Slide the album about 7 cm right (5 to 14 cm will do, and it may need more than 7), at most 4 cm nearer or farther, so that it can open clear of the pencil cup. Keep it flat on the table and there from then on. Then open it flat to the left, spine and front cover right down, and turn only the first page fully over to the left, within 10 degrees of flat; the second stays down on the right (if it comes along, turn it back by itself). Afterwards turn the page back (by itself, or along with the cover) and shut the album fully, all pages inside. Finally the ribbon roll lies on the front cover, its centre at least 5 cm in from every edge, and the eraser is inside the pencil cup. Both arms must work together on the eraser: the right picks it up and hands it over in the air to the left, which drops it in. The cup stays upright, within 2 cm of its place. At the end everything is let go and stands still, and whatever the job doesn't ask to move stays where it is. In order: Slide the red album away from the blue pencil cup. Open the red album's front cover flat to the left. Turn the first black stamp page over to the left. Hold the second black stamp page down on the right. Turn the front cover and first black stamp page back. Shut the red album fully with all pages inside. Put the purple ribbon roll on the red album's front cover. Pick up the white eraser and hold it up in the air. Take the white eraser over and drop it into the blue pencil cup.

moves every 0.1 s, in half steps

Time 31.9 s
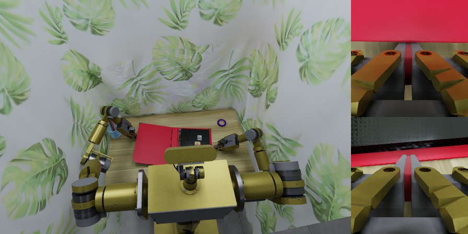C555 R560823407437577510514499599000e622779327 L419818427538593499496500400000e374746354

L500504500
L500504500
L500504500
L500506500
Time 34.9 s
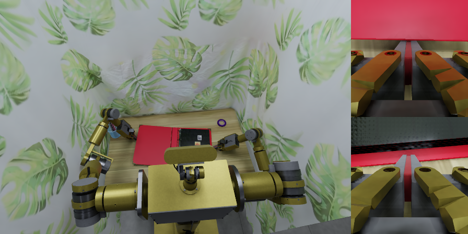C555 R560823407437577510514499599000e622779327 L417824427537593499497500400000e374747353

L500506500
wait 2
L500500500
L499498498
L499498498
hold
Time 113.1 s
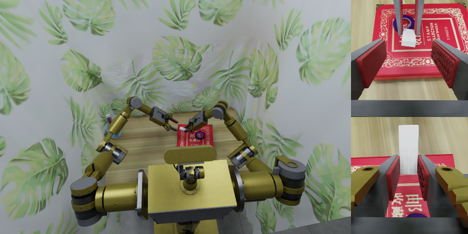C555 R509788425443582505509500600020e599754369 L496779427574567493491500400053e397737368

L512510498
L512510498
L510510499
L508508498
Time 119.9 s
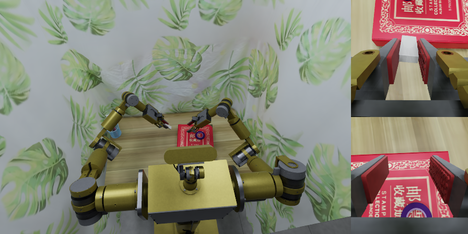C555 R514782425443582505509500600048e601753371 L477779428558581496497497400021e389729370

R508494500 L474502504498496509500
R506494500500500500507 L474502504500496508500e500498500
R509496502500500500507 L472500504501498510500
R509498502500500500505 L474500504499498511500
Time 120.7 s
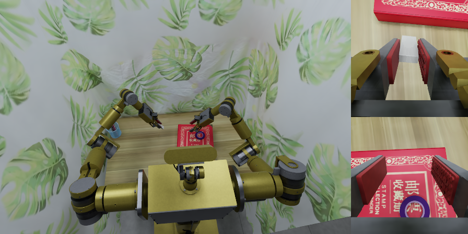C555 R518780425443582506509500600053e602753371 L465780430546589497502496400021e387725371

R508498500500500500505 L474500504498498509500
R508498500500500500505 L472502504501498510500e505498503
R509498502 L472502504500496508500e506502500
R511498501 L476500503498496509500
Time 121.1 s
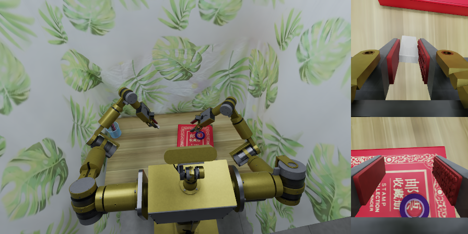C555 R519780425443582506509500600056e603753371 L458781431539592498505496400021e387724371

R510498499 L473500502499498511500
R508498500 L472500504500498508500
R509498502 L474502504498498509500
R509498502500500500506 L474502504498496509500
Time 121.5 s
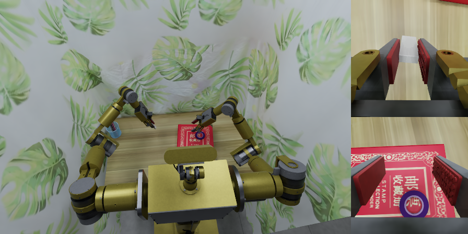C555 R521779425443582506509500600056e604753371 L453781431533594498507495400021e387722372

R508498500500500500506 L474500504500496508500e506502500
R508498500500500500505 L473500502501498510500e509502502
R509498502 L476500503498498509500
R510498499e494504495 L474502504498498509500
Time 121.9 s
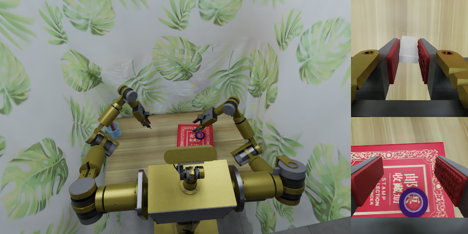C555 R523779425443582506509500600060e605754371 L446781432526597498511495401021e387721372

R510498499e493506496 L474500504501498510500
R506498500 L475500501499498511500
R509498502500500500505 L473500502498496509500
R509498502500500500505 L472502504500496508500e508506500
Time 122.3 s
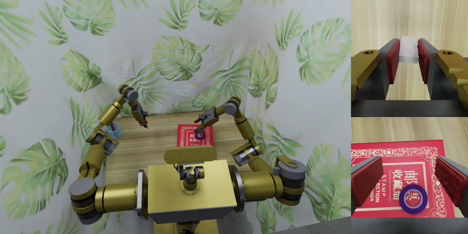C555 R525779425443582506509500600061e604754370 L440781432518598498513496401021e388719373

R508498500500500500505 L472502504500498508500e513508500
R510498499 L475502501498498509500
R511498501 L475502501499496511500
R509498502 L474500504499496511500
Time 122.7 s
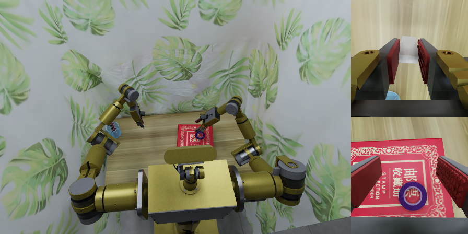C555 R526779425443582506509500600063e605754370 L434782433512599498515496401021e389720373

R508498500 L474500504498498509500
R508498500500500500505 L476500503500498508500
R508498500500500500505 L474502504500498508500e508506500
R510498499 L471502502498498509500e511506501
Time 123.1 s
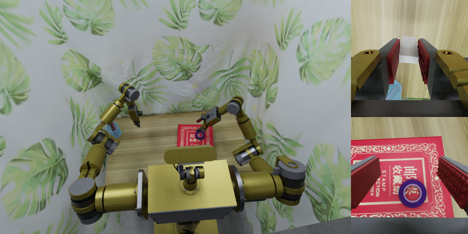C555 R528778425443582506509500600066e606754370 L427782434503600498518497402021e390718374

R511498501 L476500503498496509500
R509498502 L474500504501496510500
R508498500e493504496 L473500502501498510500
R508498500e493504496 L473502502498498509500
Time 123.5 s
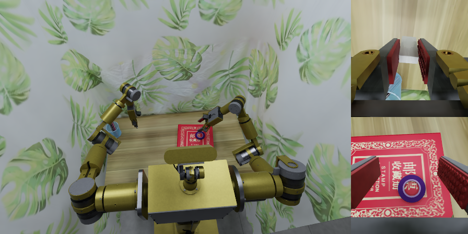C555 R531778426443582506510500600066e607755370 L422782434497600497520498402021e391718374

R506498500501500502506 L474502504498498509500
R509498502500500500506 L474500504498498509500e513506500
R510498499500500500505 L473500502498496509500e513508500
R508498500 L477504501500496508500
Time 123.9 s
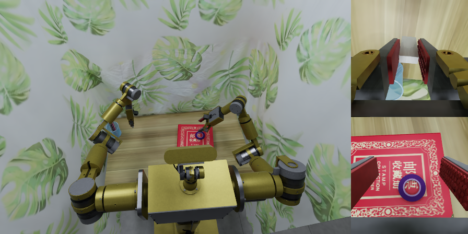C555 R532778425442582506509500600070e607755370 L416782435490599496522498403021e392718374

R511500501 L473502502501498510500
R511498501 L471502502499498511500
R508498500 L474502504498498509500
R508498500500500500506 L476500503
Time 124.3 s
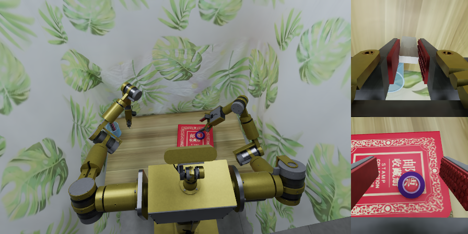C555 R534777426442581506509500600070e608755370 L410783435483598495524499403021e392717375

R508498500500500500506 L473500502499498502500
R509498502500500500505 L474502504e501510498
R509498502 L474502504501500502500e499514496
R508498500e494500500 L475504501
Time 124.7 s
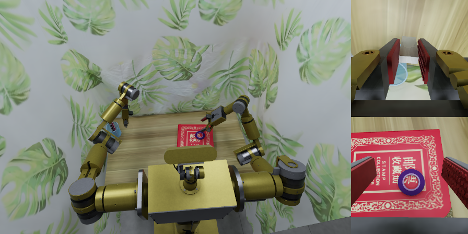C555 R536777426442582506509500600074e609755370 L404783436481598495525500403021e392718374

R508498500e491502498 L471502502501498502500
R506498500 L471502502
R506498500 L480502502499500502500
R506498500500500500505 L480502502
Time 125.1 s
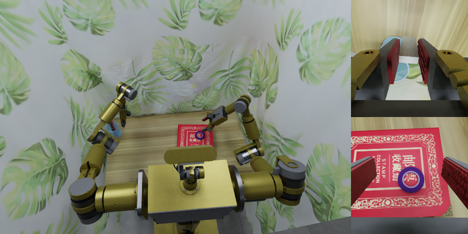C555 R537777426442581505509500600074e609755369 L399784436480598494525499403021e390718374

R508498500500500500505 L475504501
R508498500500500500505 L473502502e492512494
R509498502 L471502502e494512495
R509498502 L475504501
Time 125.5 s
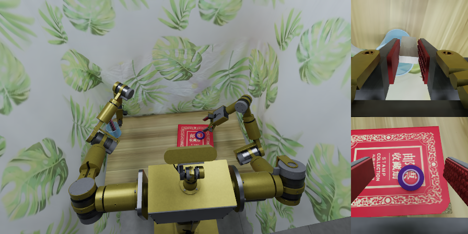C555 R539777426442581505509500600077e609756369 L394784437480598495525500403021e388719373

R508498500 L473504502
R508498500 L473504502
R506498500 L478502503
R506500500500500500506 L480502502
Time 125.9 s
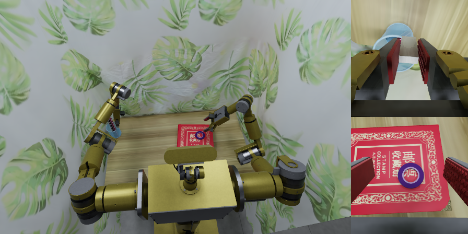C555 R540777426442581505509500600077e610756369 L389785437480598494525500403021e386719372

R506500500500500500506 L482502501
R506498500499500498505 L482502501
R506498500 L484500501
R504498501 L486500502
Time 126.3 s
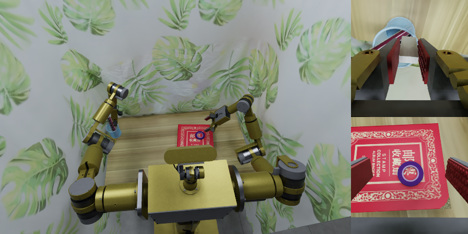C555 R541776426443582505509500600080e610755370 L385785437480598494525500403021e384718372

R504500501e493504498 L488502502e501510498
R504500499e493504496 L488502502e501512498
R502498499 L492500502
R504498501 L492500500
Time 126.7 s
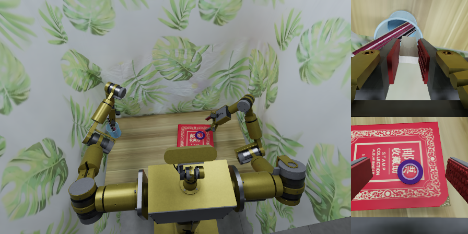C555 R542776426443582505510500600080e610755370 L381785437479598494526500403021e384719372

L492500500
L492502500
R502500499 L494502500
L494500500
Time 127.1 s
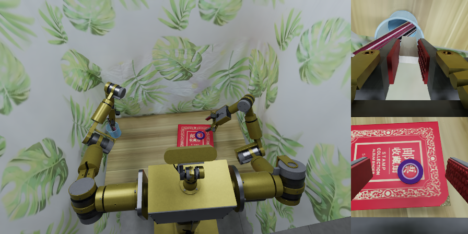C555 R542776426443582505509500600080e610755370 L381785438480598495525500403021e383719372

R502498499 L494500500
R502500499 L494500502
R502500501 L496500501
L496502499e504510499
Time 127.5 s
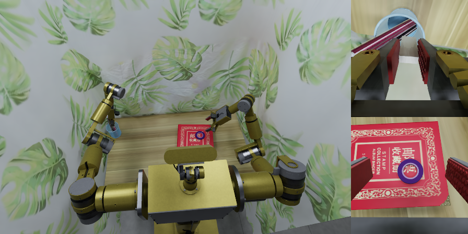C555 R543776426443582505509500600080e610755370 L379786438479598495525500403021e383719371

R502500499 L494500502e506510498
L498500501
R502500499 L498500501
R502500499 L496502501
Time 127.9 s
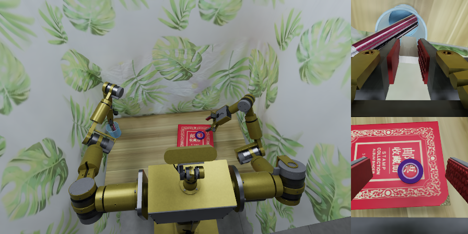C555 R543776426443582505509500600080e610755370 L378786438480598494525500403021e383719371

R502500501 L496500501
R502498499 L496500499
R502500499 L496500501
L498500501
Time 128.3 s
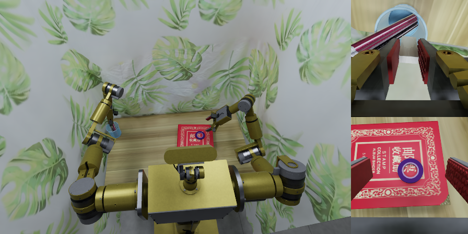C555 R543776425443582505509500600080e610755370 L377786438480598494525499403021e383719371

hold
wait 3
L498510501
L498518499
L498520499
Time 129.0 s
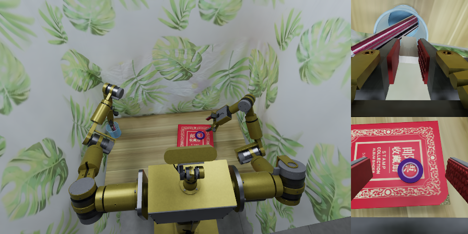C555 R543776426443582505509500600080e610755370 L378788438480598495525500403021e383720371

L498516499
L498514499
L498514499
L498512499
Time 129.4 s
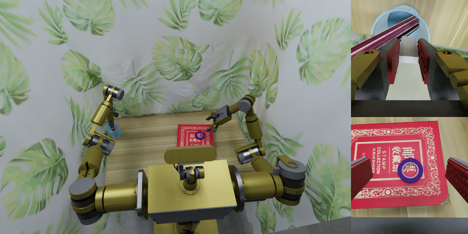C555 R543776426443582505509500600080e610755370 L377791438480598495525500403021e383722370

L498512499
L499512498
L500510500
L498508501
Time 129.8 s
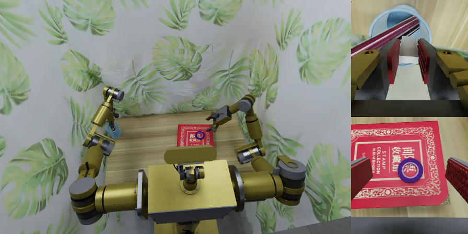C555 R543776426443582505509500600080e610755370 L377793438480598495525500403021e383723370

L498506499
L499506498
L500506500
L498506501
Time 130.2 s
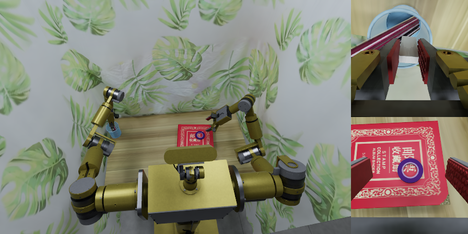C555 R543776426443582505509500600080e610755370 L377794438480598495525500403021e383724370

L498506501
L499504498e505512496
L499504498e505512496
L500506500
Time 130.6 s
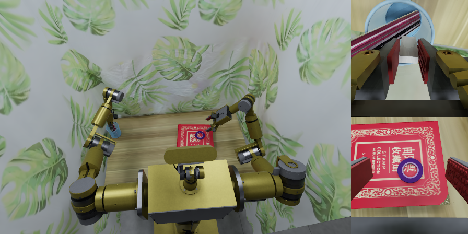C555 R543776426443582505509500600080e610755370 L375795437479598494526500403021e383725369

L500506500
L500504500
L500504500
L500504500
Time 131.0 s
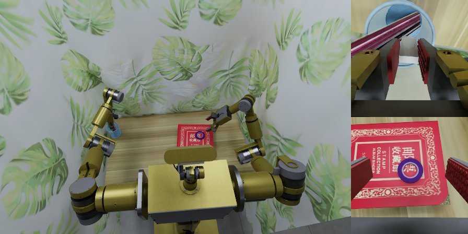C555 R543776426443582505509500600080e610755370 L375796438480598495526500403021e383725369

L500506500
L499506498
hold
L500502500500500500518
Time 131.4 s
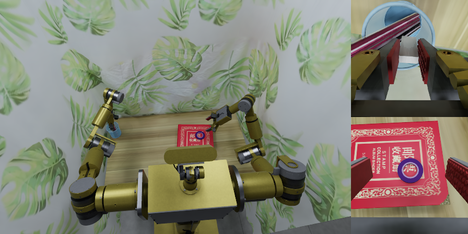C555 R543776426443582505509500600080e610755370 L375797437480598494525500403022e383726369

L500500500500500500518
L500500500500500500514
hold
hold
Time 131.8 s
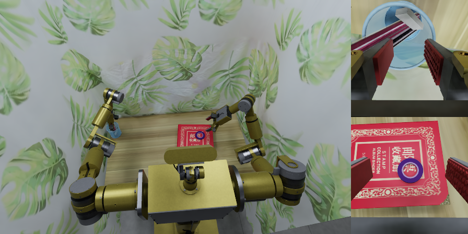C555 R543776426443582505509500600080e610755370 L375797437480598494525500403037e383725369

hold
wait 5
L503454495
L506408492
L531406484502500499521
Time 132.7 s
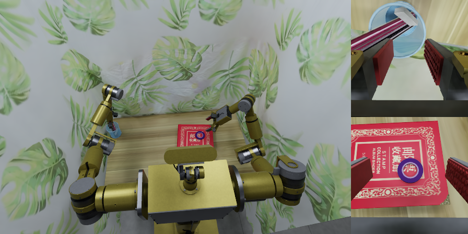C555 R543776426443582505509500600080e610755370 L376788436479598494525499403037e383723370

L556420471502500499521
L568432463502502499539
L576440460502502499527
L546468478500502500518
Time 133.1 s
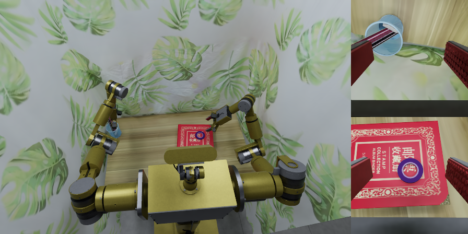C555 R543776426443582505509500600080e610755370 L390772428479598495526500403080e386723371

L512494498
hold
hold
hold
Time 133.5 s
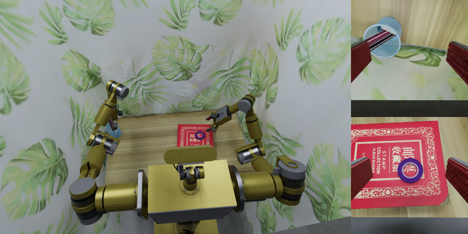C555 R543776426443582505509500600080e610755370 L391771427480598494525500403082e387723371

hold
hold
hold
hold
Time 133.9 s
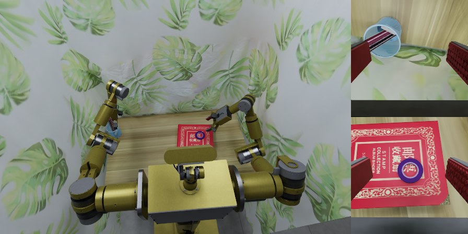C555 R543776426443582505509500600080e610755370 L391771427480598494525500403082e387723371

hold
hold
hold
hold
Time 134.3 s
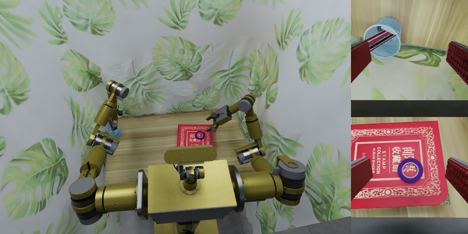C555 R543776426443582505509500600080e610755370 L391771427480598494525500403082e387723371

hold
hold
hold
hold
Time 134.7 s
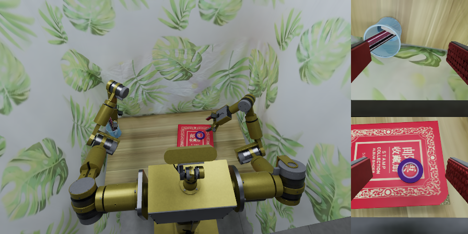C555 R543776426443582505509500600080e610755370 L391771427480598494525500403082e387723371

done
